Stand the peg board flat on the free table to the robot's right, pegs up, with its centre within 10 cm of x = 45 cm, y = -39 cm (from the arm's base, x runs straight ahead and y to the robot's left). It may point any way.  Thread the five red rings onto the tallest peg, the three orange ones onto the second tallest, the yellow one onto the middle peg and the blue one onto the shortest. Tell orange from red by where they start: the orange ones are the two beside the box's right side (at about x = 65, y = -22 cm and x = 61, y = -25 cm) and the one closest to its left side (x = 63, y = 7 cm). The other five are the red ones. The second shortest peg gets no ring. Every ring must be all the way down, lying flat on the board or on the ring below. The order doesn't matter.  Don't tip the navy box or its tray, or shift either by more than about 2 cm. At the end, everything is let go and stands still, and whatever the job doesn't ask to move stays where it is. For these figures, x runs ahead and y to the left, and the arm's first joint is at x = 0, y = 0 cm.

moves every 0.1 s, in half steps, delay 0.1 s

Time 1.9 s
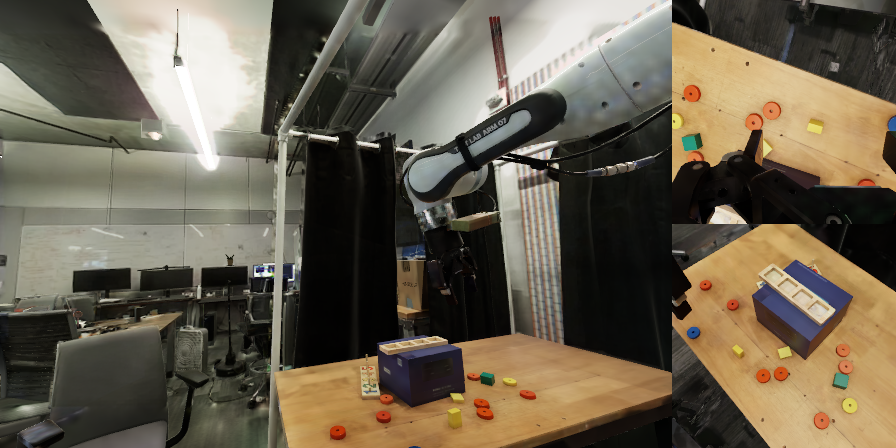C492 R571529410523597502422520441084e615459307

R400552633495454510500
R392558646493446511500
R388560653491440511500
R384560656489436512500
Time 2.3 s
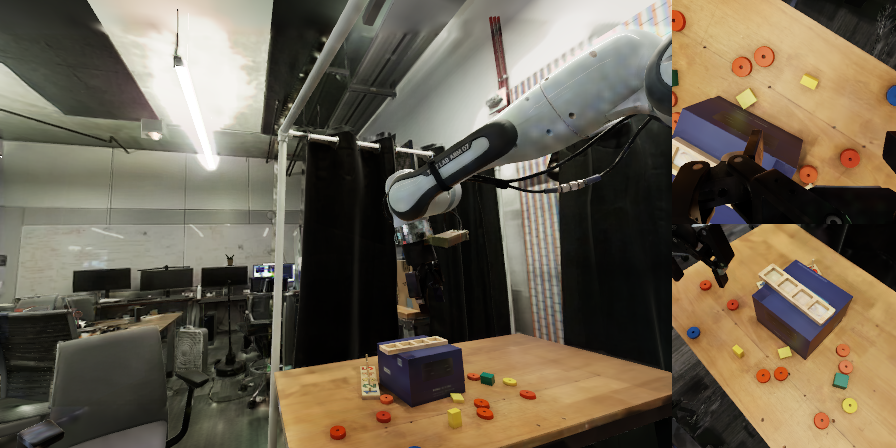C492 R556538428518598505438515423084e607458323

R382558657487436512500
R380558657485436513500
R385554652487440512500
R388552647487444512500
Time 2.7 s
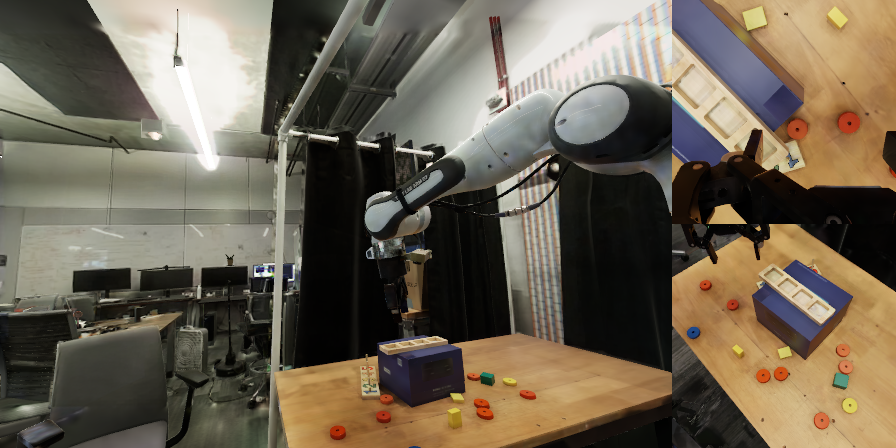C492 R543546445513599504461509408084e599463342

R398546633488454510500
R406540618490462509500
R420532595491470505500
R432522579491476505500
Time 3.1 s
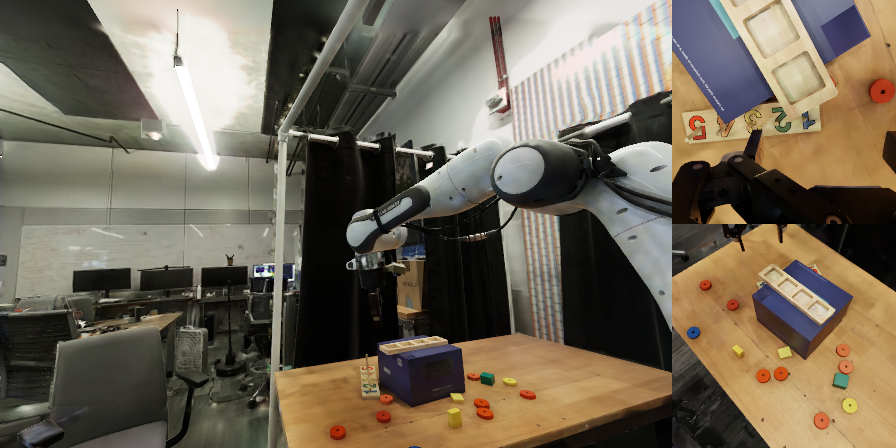C492 R530554463508600503482504402084e589473360

R448512557493482504500
R463504543495488504500
R476498526496492501500
R485494513496494501500
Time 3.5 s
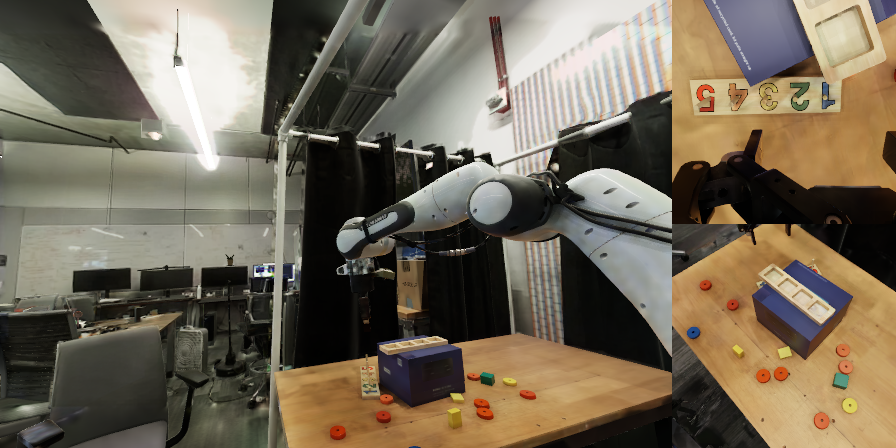C492 R523557472507600501489502401084e584483370

R491492505
R494494502
R496494501
R498496499
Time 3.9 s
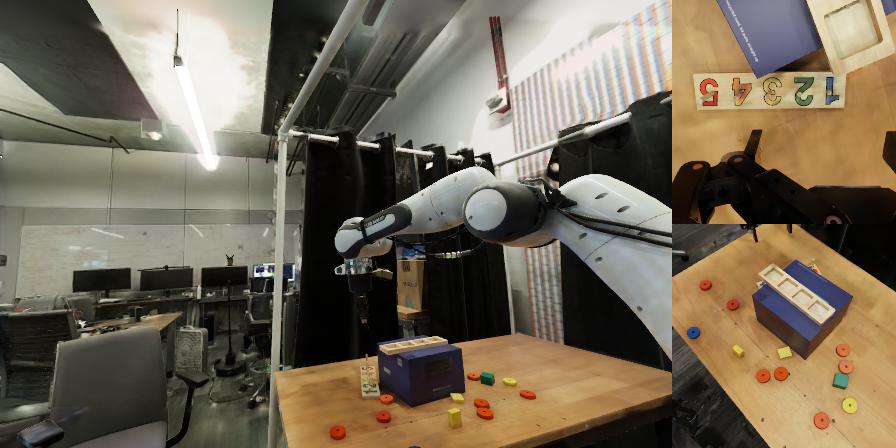C492 R522557473506600501490501400084e583485371

R498498499
hold
hold
hold
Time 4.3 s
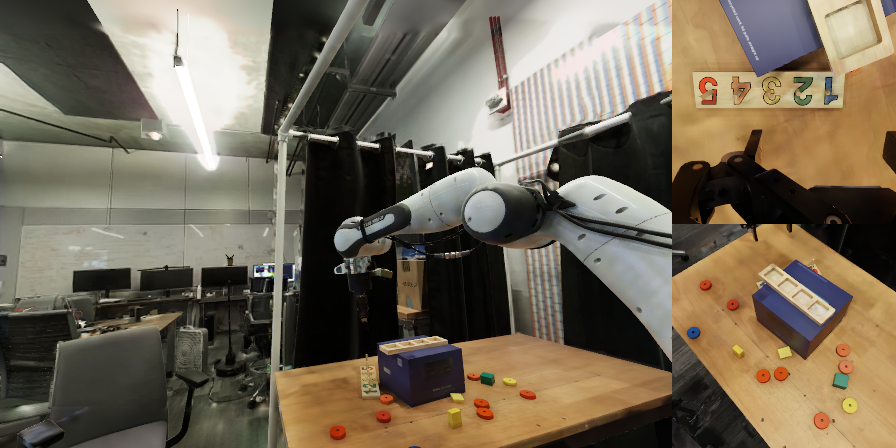C492 R522556473506600500492500400084e583486372

hold
hold
hold
R496508501499498498460
R493518504501496496460
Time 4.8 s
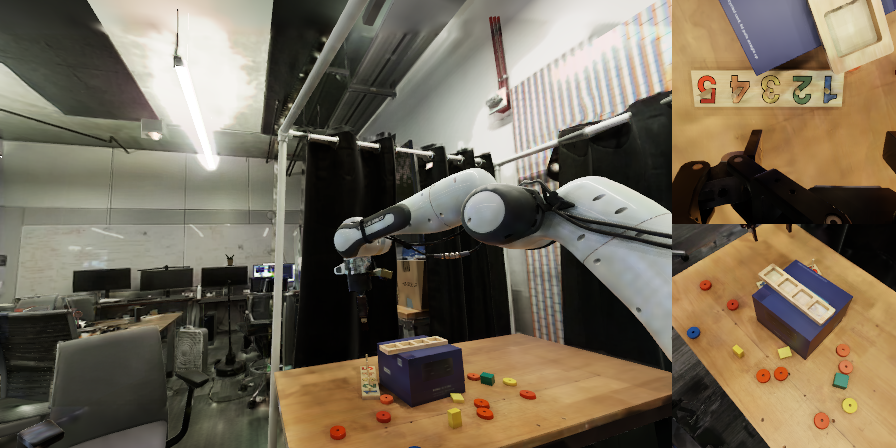C492 R521557473506600499492500400081e582486372

R488546508501488483460
R483570512500480471460
R488608516502482472466
R492636523504486478475
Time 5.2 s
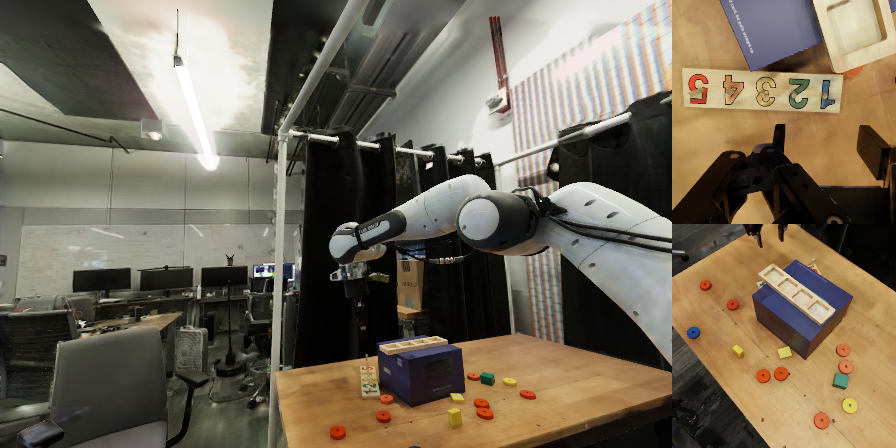C492 R520563472512599498498498400048e580490374

R508640525504494486485
R521630529506496492493
R528602525507498496500
R528578517508498498500
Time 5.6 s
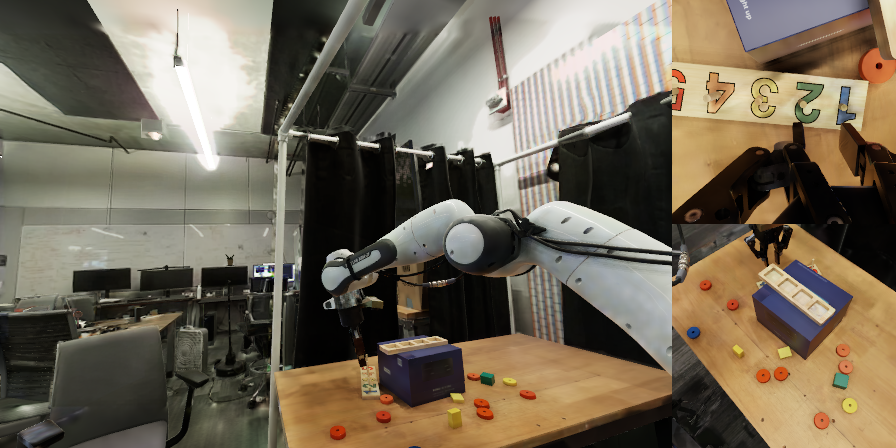C492 R518583473519598497502497400028e575498378

R526552511508500498500
R523538508508500498500
R521528506508500498500
R521526506508498498500
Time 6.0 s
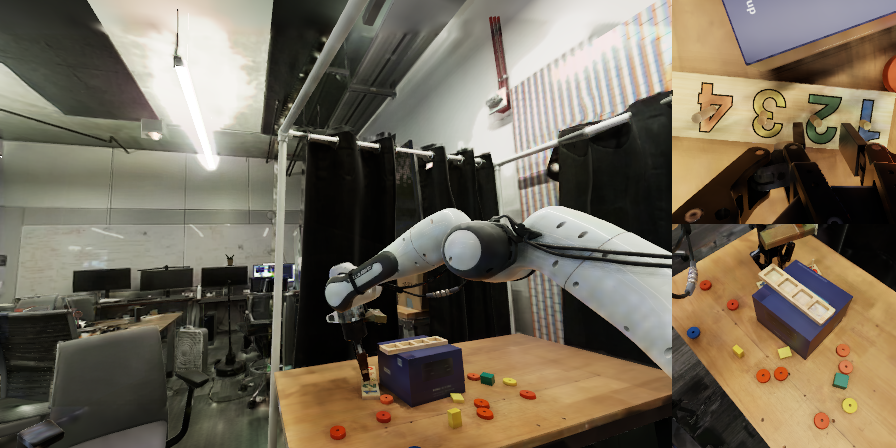C492 R520592474519598497502497400028e575501380

R519520507508500498500
R516512506508500498500
R514506506508500498500
R512504507508500498500
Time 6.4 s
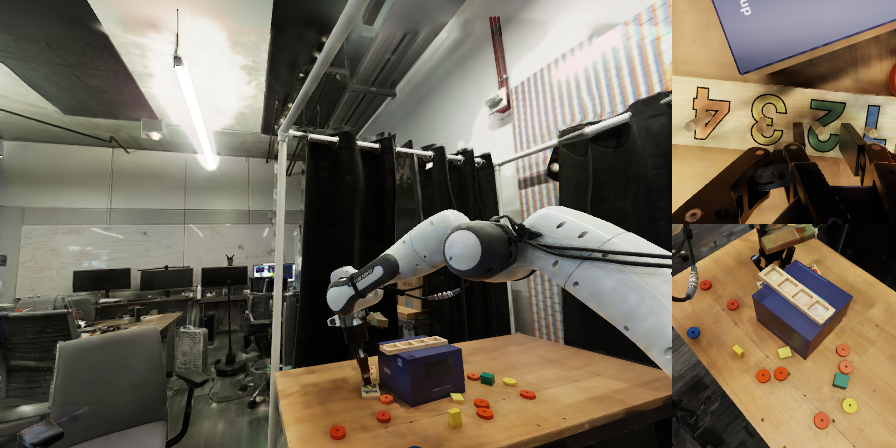C492 R521595474519598497502497400028e576501380

R514502506508500498500
R514502506508500498500
R513502502505500496500
R511498497
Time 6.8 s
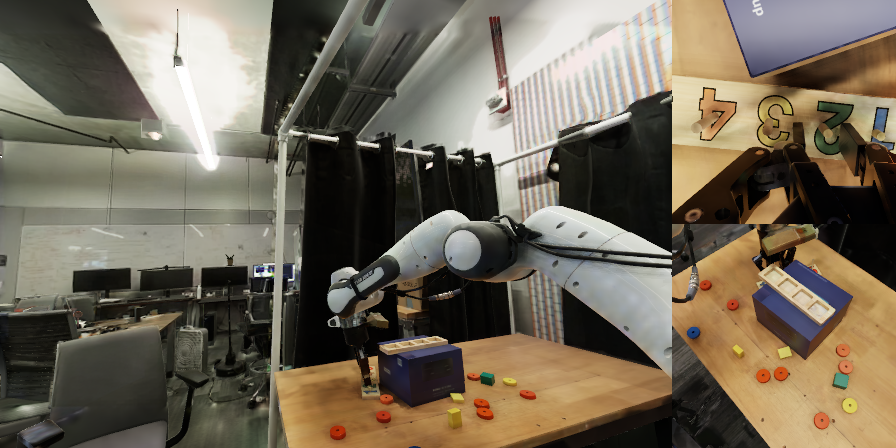C492 R521596475519598500503499400028e576500380

R508494493
R505494494
R503494495
R499496498
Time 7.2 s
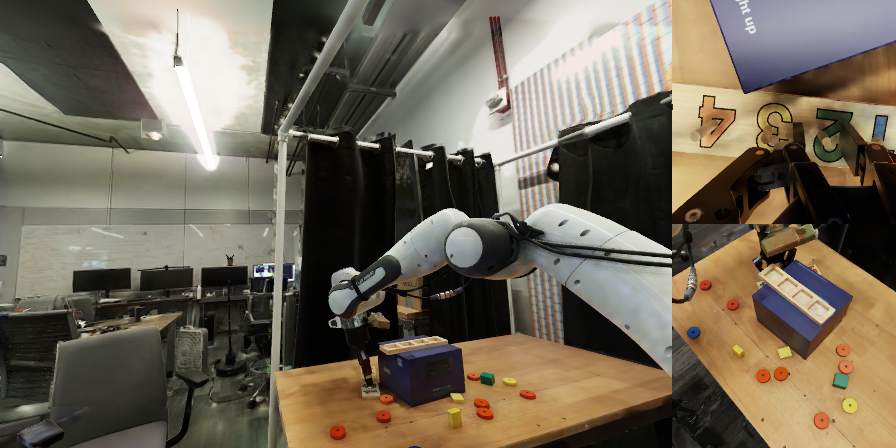C492 R523595475520598500502500400028e576499379

hold
hold
hold
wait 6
R499502502500500500472
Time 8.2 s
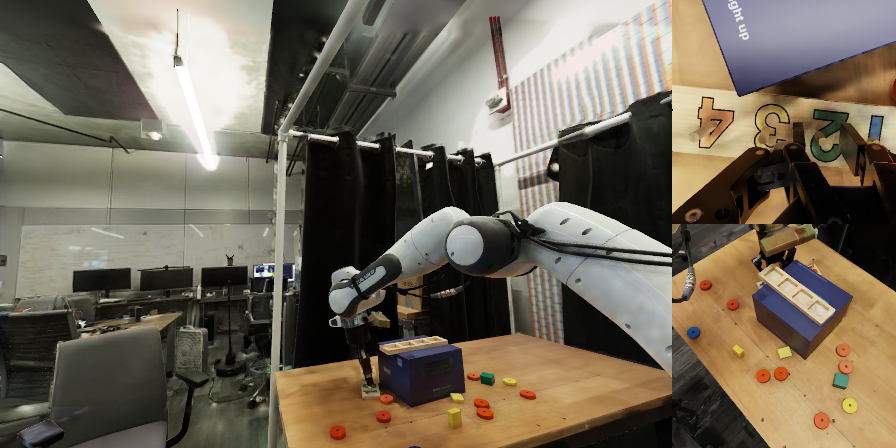C492 R523595475520598501502500400028e576498379

R499502502500500500472
R499502502500500500476
R499502502500500500485
R499502502500500500492
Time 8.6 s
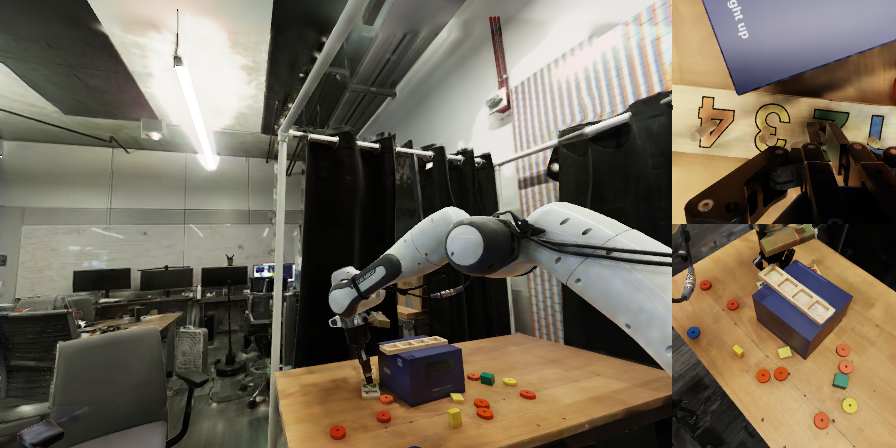C492 R523595475520598501502500400008e576499379

R499502502500500500493
R499502502500500500493
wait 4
R494498502
R490494501
R486484502
R484474501
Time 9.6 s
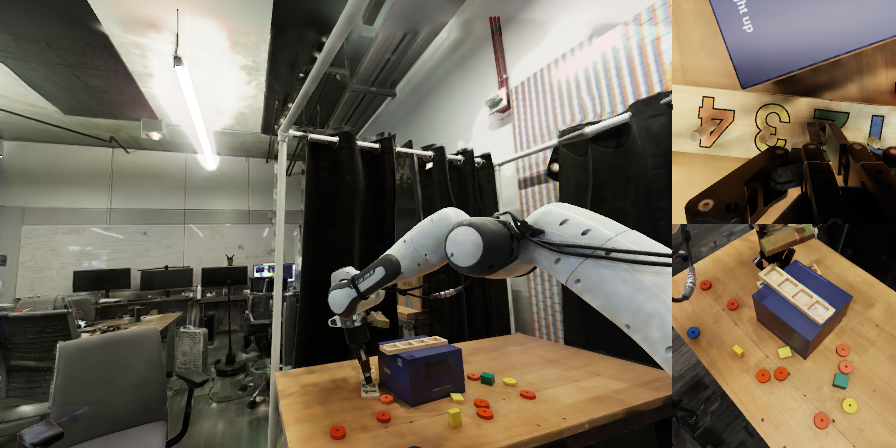C492 R522595475520598501502501400007e576499379

R487448500
R493424496
R494392495
R496366493
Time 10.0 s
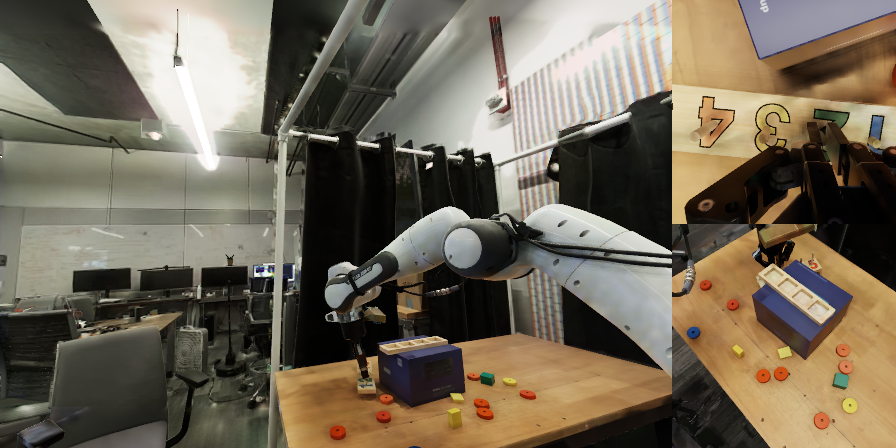C492 R520590476520598502502501400007e575499379

R497348490
R498342488
R498356486
R498372486495496504493
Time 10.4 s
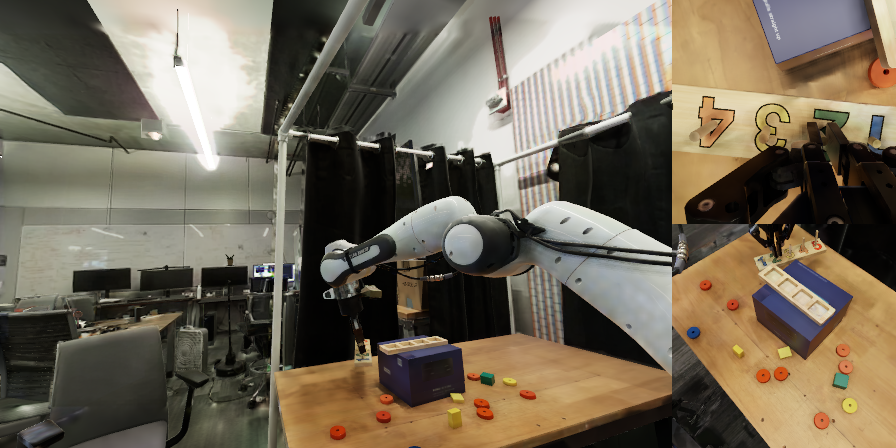C492 R519570477521598503500503400007e574498377

R504400486495496504493
R511422486493496504493
R530446483492494502493
R551464481492494502493
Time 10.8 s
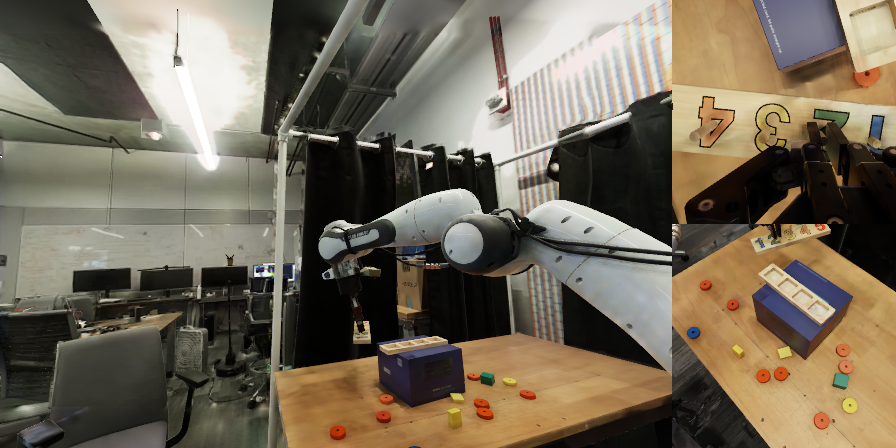C492 R519556477521598503500503400007e575497377

R584476475492494502493
R615482465492494502493
R645484456493494504493
R667484445495494504493
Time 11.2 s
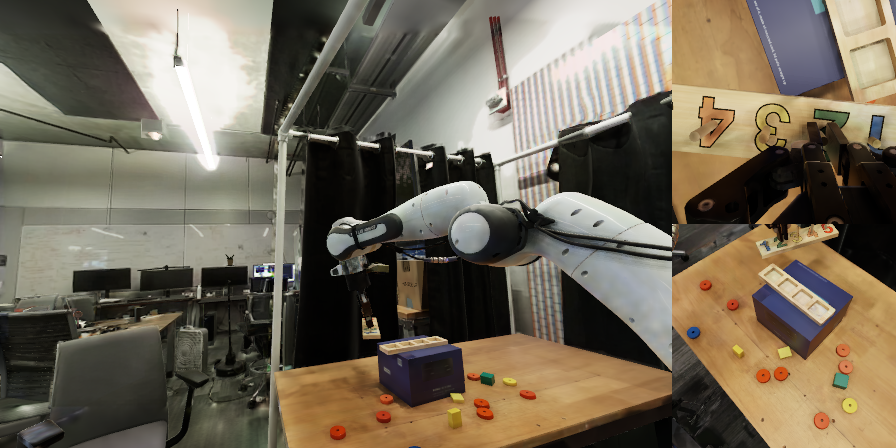C492 R529554478522598503500503400007e579492375

R678486434495494504493
R682488426495494504493
R681492420495494506493
R676496420495492506493
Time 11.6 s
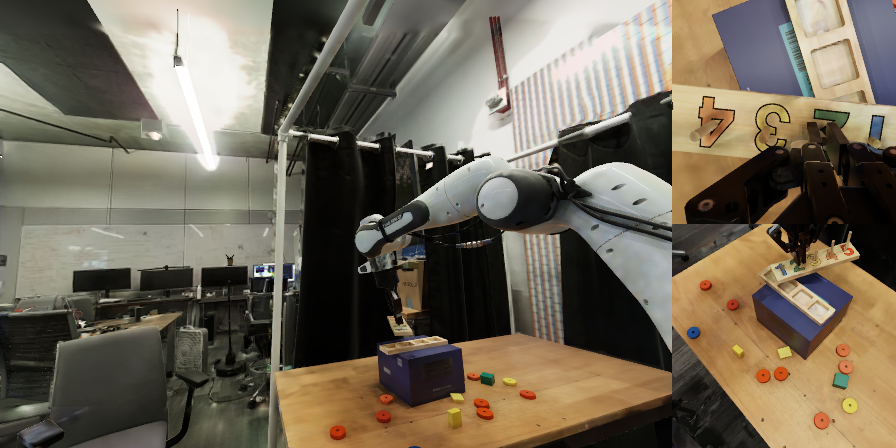C492 R553553477522597502500502400007e591478368

R672496421498492507493
R667496422498492507493
R663496426500492506493
R660496429500492506493
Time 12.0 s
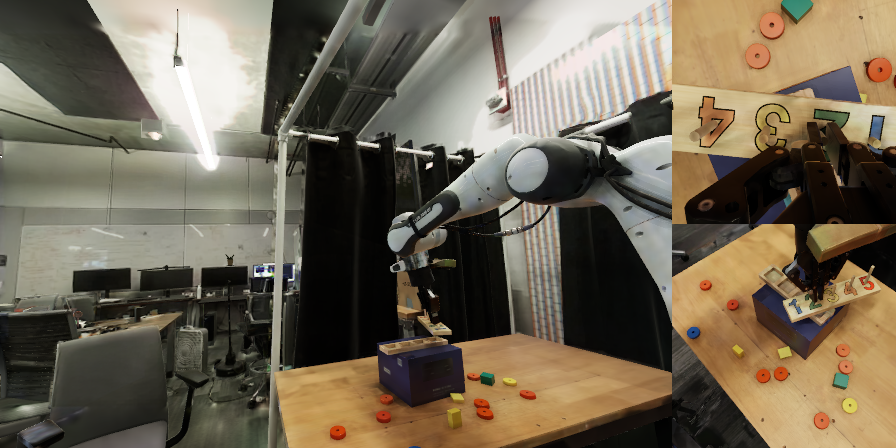C492 R580553472523597500501500400007e601469358

R657502432500492506493
R654508435500492506493
R650520438500492508493
R647528441502492508493
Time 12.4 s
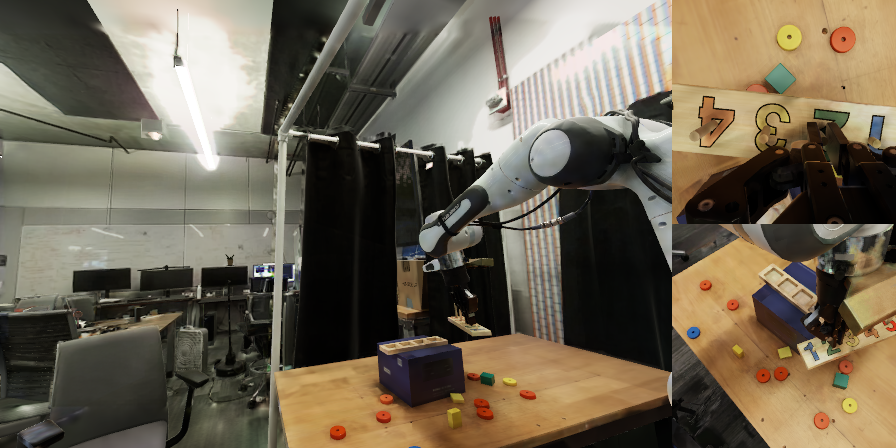C492 R606554467523597500501499400007e608464350

R641544443502492508493
R636556444502492506493
R626572447502492506493
R619584451502490506493
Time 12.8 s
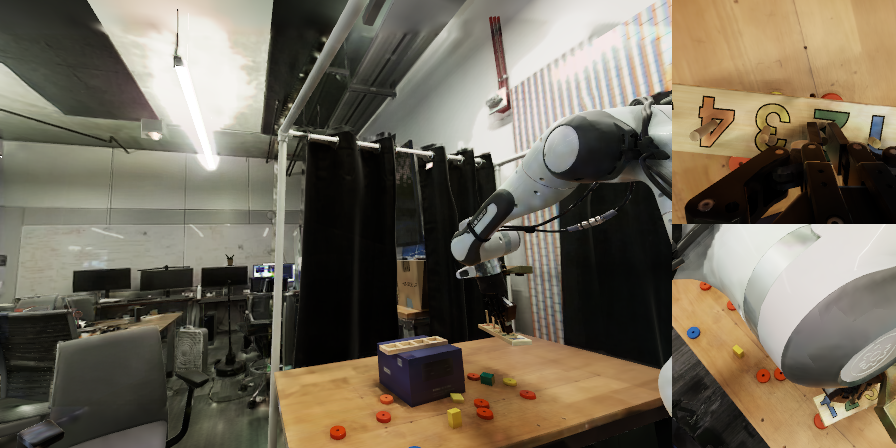C492 R630561462522598500501499400007e613463347

R606592457501490504493
R595596463501492504493
R571598472501492504493
R551600481501492504493
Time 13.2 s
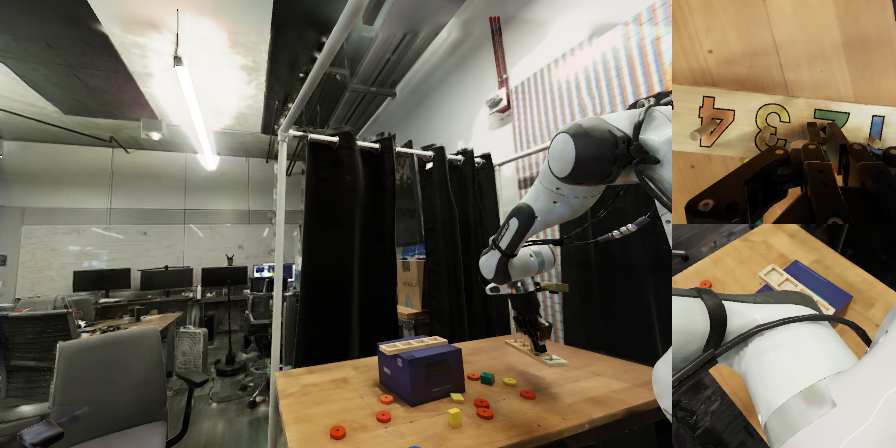C492 R648575457521598500502499400007e616464348

R525590486501492504493
R510578491501494502493
R500558492501494502493
R496542493503494503493
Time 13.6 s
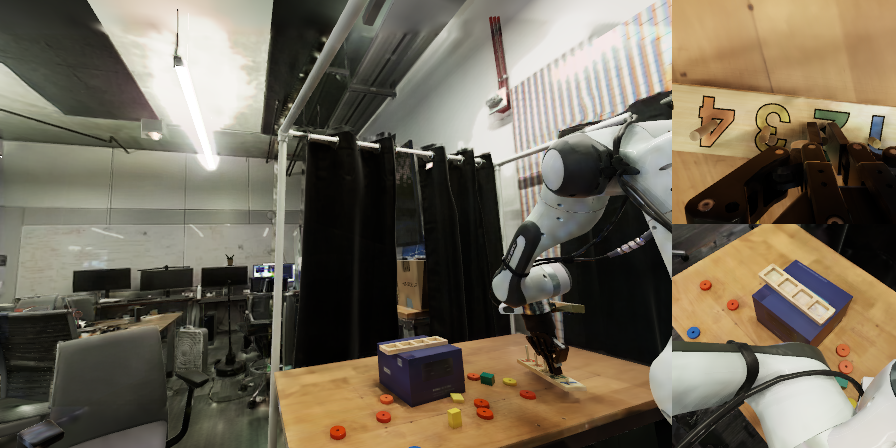C492 R654589456521598500503499400007e618466354

R496528493503494503493
R495522491
R497516490
R495514491
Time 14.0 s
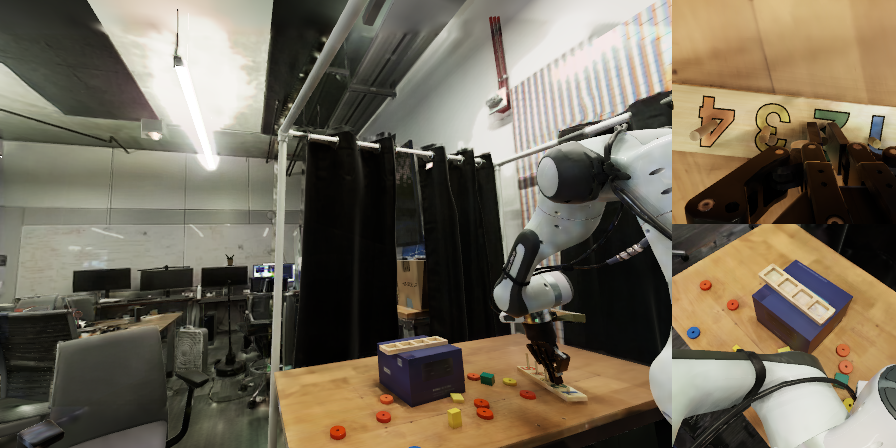C492 R654594456521598500504499400007e618468357

R497510490
R497506489
R496506487
R496504487
